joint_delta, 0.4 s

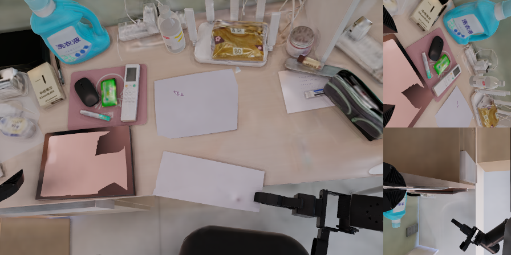R joints -9 -65 59 -109 69 -24 -38, 217 -61 5, 15 99 -1, 0 0 100, 2. L joints 25 36 74 -123 4 49 -96, 272 543 207, 71 -38 -59, -50 -87 -4, 94. Camera 150 5 882, 29 14 -95, 5 -99 -13

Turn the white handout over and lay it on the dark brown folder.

R499492498486492502505498
